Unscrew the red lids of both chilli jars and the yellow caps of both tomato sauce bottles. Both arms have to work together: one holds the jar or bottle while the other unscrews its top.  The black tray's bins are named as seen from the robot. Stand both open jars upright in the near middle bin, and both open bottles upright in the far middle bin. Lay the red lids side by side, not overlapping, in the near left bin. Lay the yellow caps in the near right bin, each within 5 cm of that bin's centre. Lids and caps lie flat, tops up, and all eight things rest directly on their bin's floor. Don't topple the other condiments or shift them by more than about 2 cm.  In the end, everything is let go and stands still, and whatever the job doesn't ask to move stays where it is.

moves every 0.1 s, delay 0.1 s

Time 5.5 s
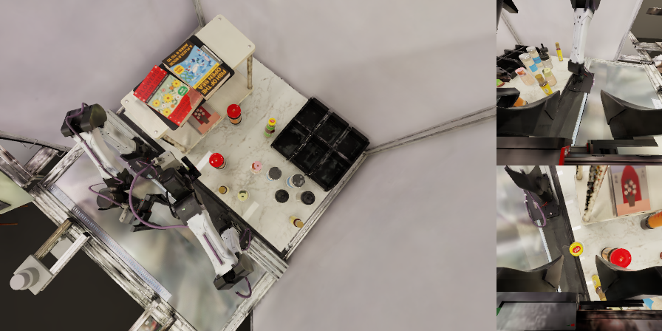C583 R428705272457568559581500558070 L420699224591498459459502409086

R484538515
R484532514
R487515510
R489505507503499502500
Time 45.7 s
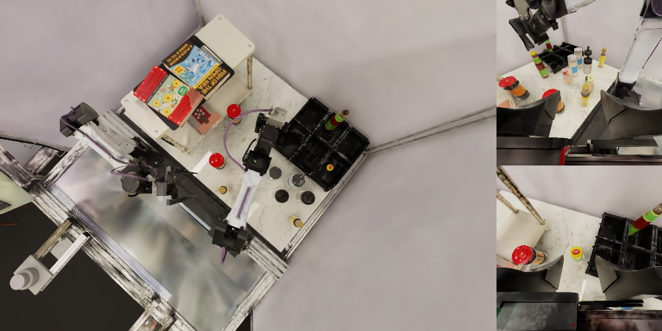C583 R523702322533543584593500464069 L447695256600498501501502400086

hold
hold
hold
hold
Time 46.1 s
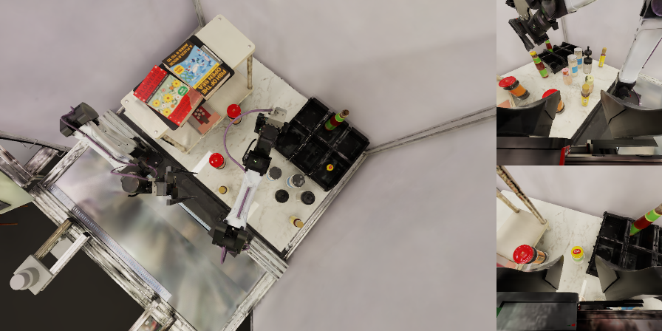C583 R523702322532543584594500465069 L447695256600498501501502400086

hold
R499505503
R498511505
R500522512
R504529518
R505529522
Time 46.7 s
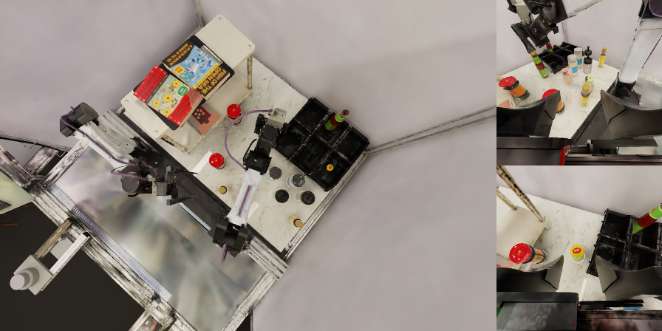C583 R524708324531545583594500465069 L447695256600498501501502400086

R505525523503501498500
R504513519504500498500
R503503516505500497500
R503496511505501497500
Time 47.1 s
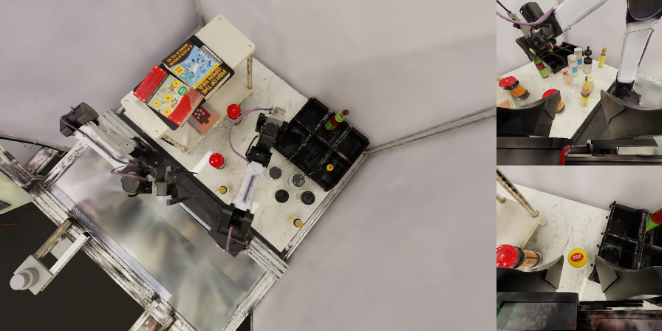C583 R525718328531547583594501465069 L447695256600498501501502400086

R502492507504501498500
R501493505503501498460
R501494504503501498460
R501494504502501498460
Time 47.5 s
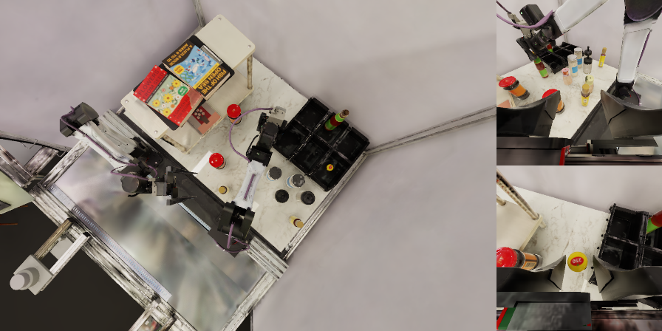C583 R525718329531545584594501465034 L447695256600498501501502400086

R501494504502501498482
R501494504502501498483
R501494503502501498483
R501494503
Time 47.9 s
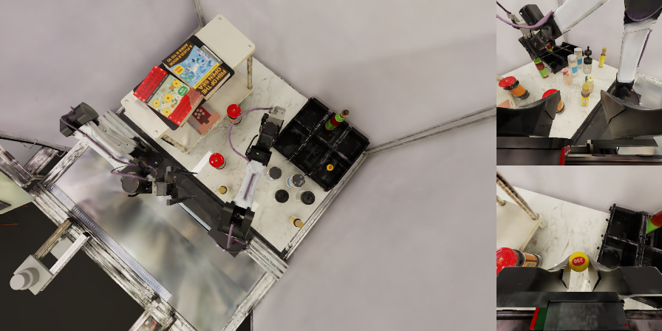C583 R525718329532545583594500465034 L447695256600498501501502400086

R502485505505500498490
R503476507507500497490
R503450507508500497490
R503425507510500497490
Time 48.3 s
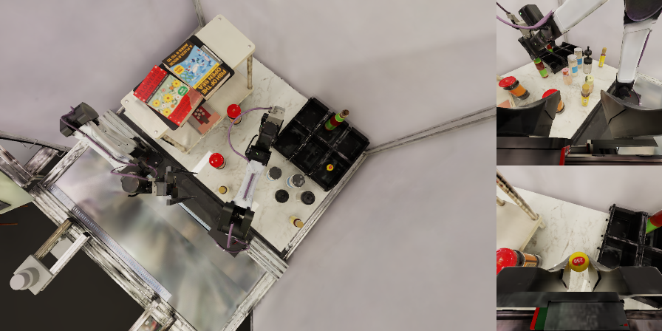C583 R525718329532546583593500464033 L447695256600498501501502400086

R503398506510500497490
R503374506512500496490
R501371502512500496490
R498382495510499497490
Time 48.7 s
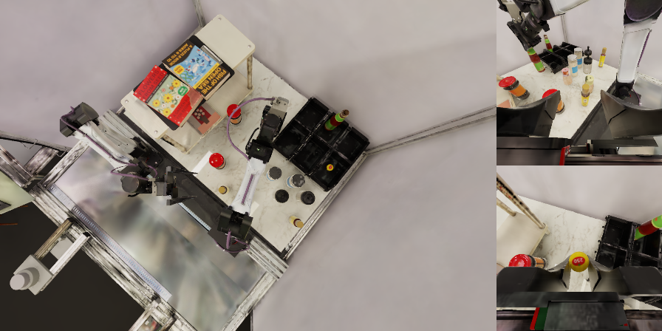C583 R526694332532542585594500465033 L447695256600498501501502400086

R487415481505496498490
R477445470501494500490
R463470457499489500490
R451470445501486500490
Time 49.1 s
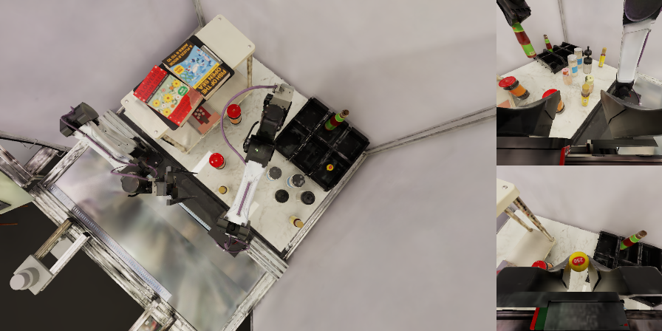C583 R523680329531544585594499466033 L447695256600498501501502400086

R443457437507483498490
R441444436512481497490
R442442439514481496490
R444451442513481496490
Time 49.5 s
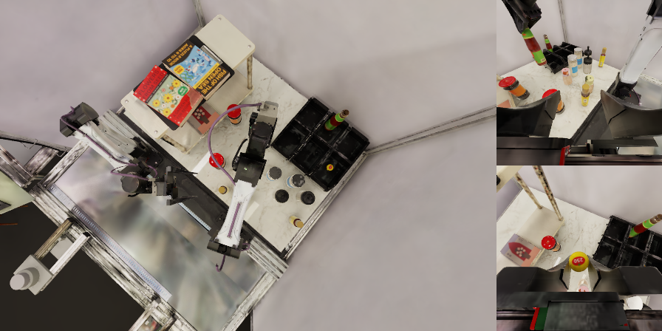C583 R507677311518546587598501480033 L447695256600498501501502400086

R445463444510481497490
R445472444508481498490
R446475444507481498490
R445476443507481499490
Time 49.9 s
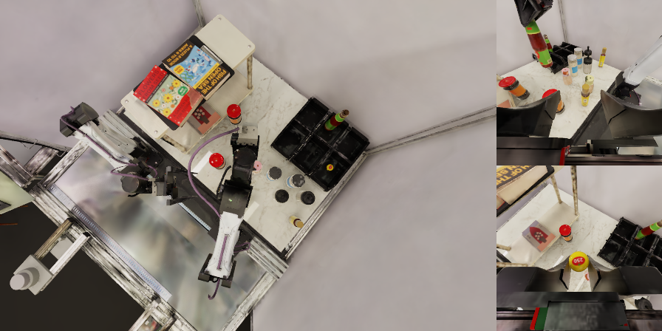C583 R492673295504544590600500495033 L447695256600498501501502400086

R445475443507481499490
R446477443507481499490
R447479443507482500490
R449483443506483501490
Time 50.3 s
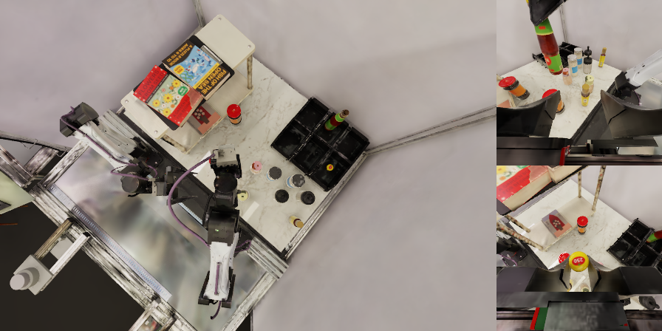C583 R475669278488542590599500513033 L447695256600498501501502400086

R455485448505485501490 L508500500
R463486453504488502490 L515500500
R478488467503494502490 L532499500
R488489478503499502490 L547499500
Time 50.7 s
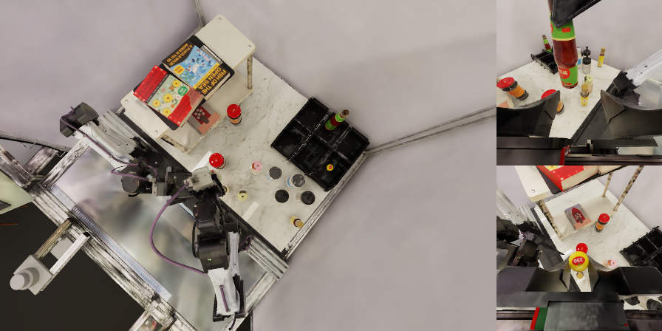C583 R460668265472542586595500531033 L447695256600498500500503400086

R499487489503502501490 L553495499
R504484495503504501490 L549493497
R506481497503504501490 L537491495497502498500
R504478497504503502490 L528490496496501498500
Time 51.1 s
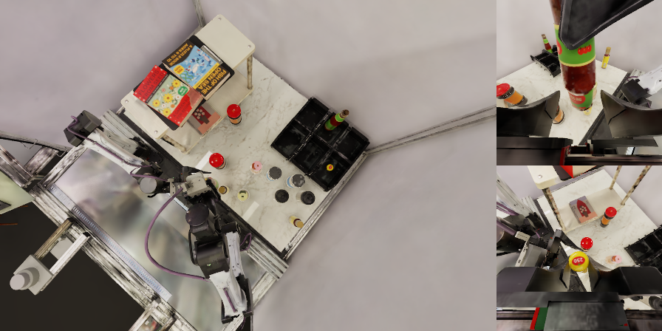C583 R458671260472548583595500532033 L462697257600500501501505400086

R503475497506502502490 L518491497497501498500
R502476496507501503490 L512492498497500498500
R502476497508501503490 L509494500497499498500
R501476498508501503490 L509494501498499498500
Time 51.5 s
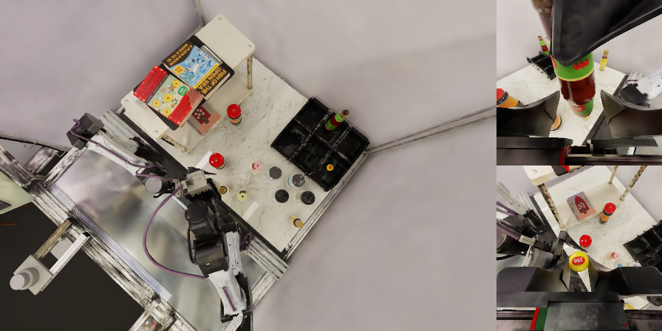C583 R459671260473550582595500531033 L465696255600500499499504400086

R501476498509501503490 L509494501498498498500
R501475498509501503490 L509495502498498499500
R501477499508501503490 L507495502
R500482499507500503490 L504496502
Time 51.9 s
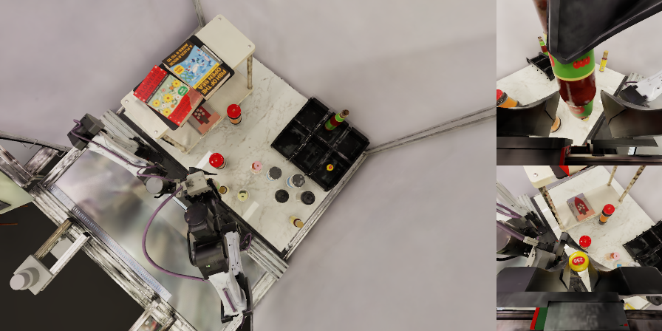C583 R459668260473547584595499531033 L466696255600499500500503400086

R500489500505500502490 L502498501
R500495502503500501490
R499498503
R499500504
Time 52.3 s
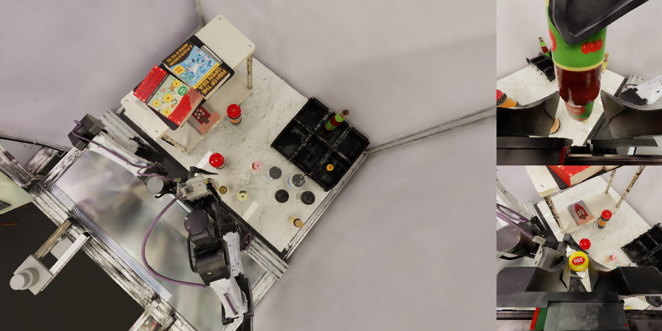C583 R459665259473543586595499531033 L467695255600498500500502400086

R498501503
R499502503
R499503502
R500503502
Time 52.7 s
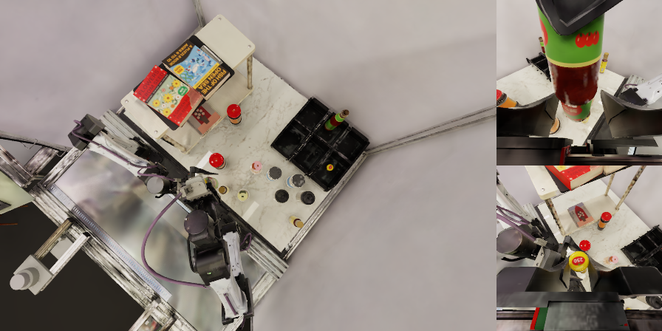C583 R459664260472542586595499531033 L467695255600498500500502400086

R499503500
R499503500
R500502499
R500502500
R500503499
R500502499
R500502499
R500502499
R500502499
R500502499
hold
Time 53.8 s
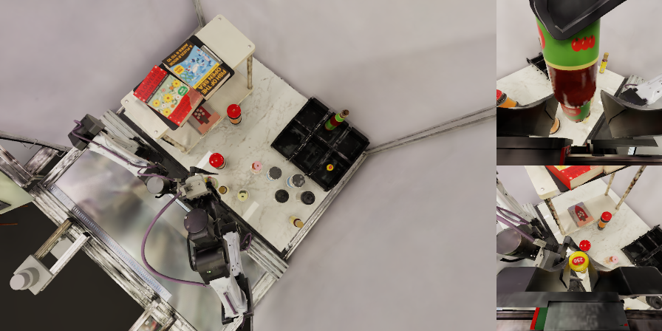C583 R459665260473543586595500531033 L467695255600498500500502400086

hold
hold
hold
L499500504500500500460
L499500507500500500460
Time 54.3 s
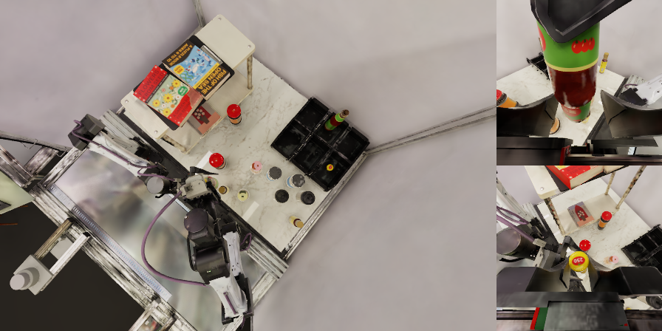C583 R459665260473543586595500531033 L467695255600498500500502400080

L499500507500500500460
L498499503500501500484
L497499503500501500485
L497500503500501500485
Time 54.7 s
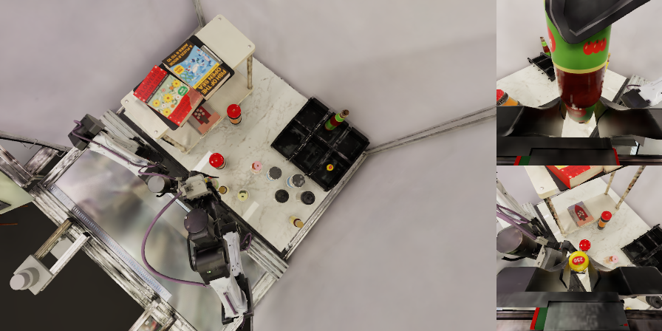C583 R459665260473543586595499530033 L468695257600499501501502400048

L497500503
L497499503
R500500500500500500523 L497500503
R500500500500500500523 L496500502
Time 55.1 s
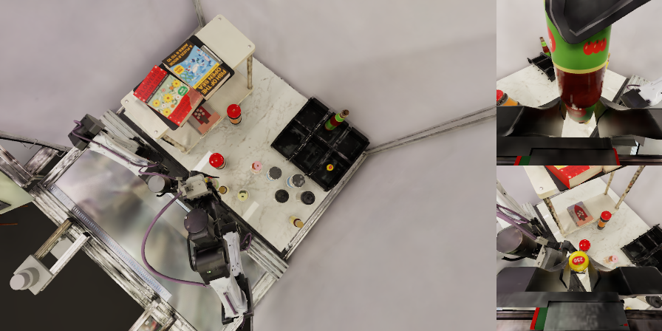C583 R459665260473543586595499530035 L468695257600499501501502400048

R500500500499500500520 L497499502
R501509497495500499500 L499485499496500495490
R501504496493500498500 L499473502498501492490
R500496497493499498500 L498471507502500493490
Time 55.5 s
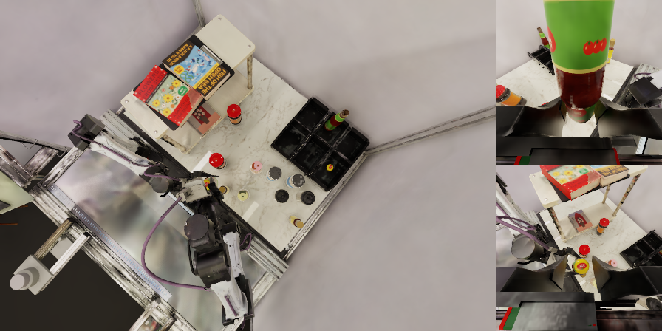C583 R459661260472537589595499530055 L466702258600507501500508400048

R500480497494500498500 L494473522514501498490
R501471496494500498500 L490479536527500503490
R503480493490503502515 L487486545537500507490
R504495490486506505515 L485493548543501510490
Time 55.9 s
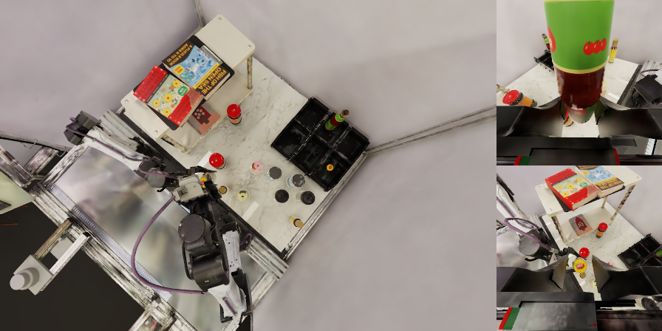C583 R458647262472534590595500530059 L464697267600508502500524403048

R506520486476514515510 L487499540541502511490
R507532483470521523500 L489504533537502512490
R509537482464528531500 L493504521529502509490
R510538481461533536500 L496502514522502506490
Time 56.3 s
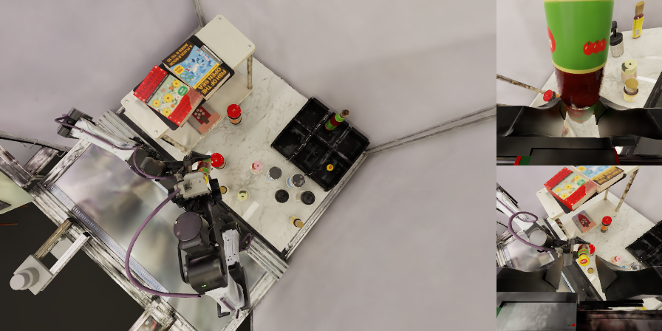C583 R459650260475545586596522516069 L460697279598519506494556417048

R510537481461535538500 L499496507513502502490
R506537478461534539500 L501491504507501499490
R503533477465529536500 L502488502503500497490
R500528477469525533500 L502486501501500495490
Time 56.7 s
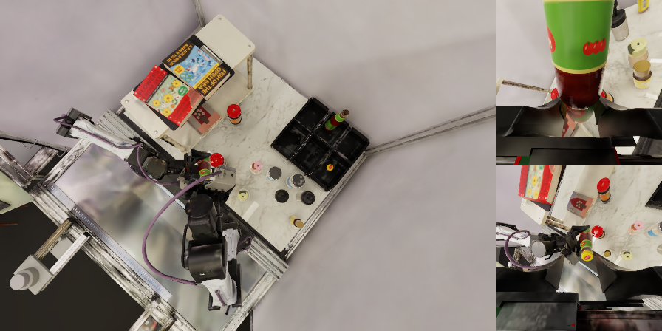C583 R463658259484564575581552473069 L459700281597524505488564424048

R497521479477519526500 L503485500500500495490
R495518482482513520500 L503485501500499494490
R495516485486508513500 L503486500499499495490
R497514487488505508500 L503487500499499495490
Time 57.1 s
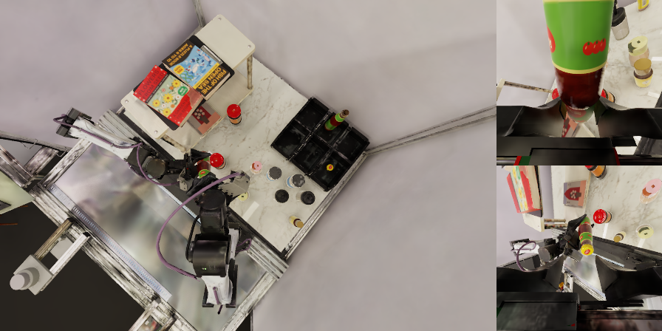C583 R463660257481569570563563455069 L459699281597524505488565425048

R499513488490503504500 L503488500498499495490
R500513489491502502500 L503489500498499496490
R500512489492501502500 L502491501499499497490
R500512489492501501500 L501494501
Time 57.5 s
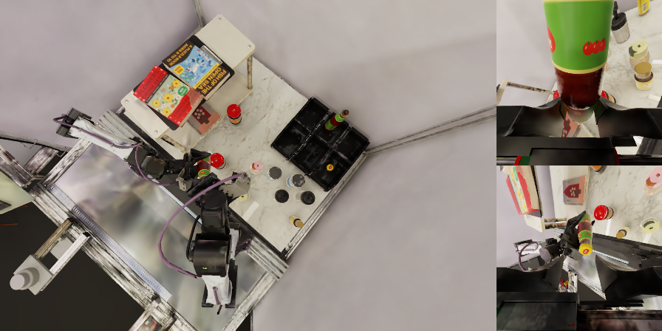C583 R462661256480570569560564452069 L459698280598521505490565425048

R500511490492501501500 L500495501
R500509492494500501500 L500496501
R500506496496500500500 L500497500
R500503499 L500498500
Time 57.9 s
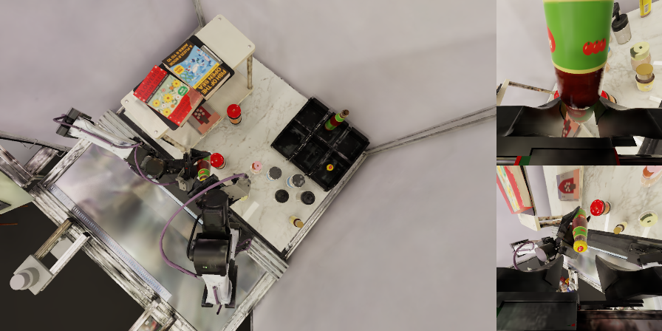C583 R462663254480574565559562448069 L460697281598520505491565425048

L500499500
hold
R500499502
R500499502
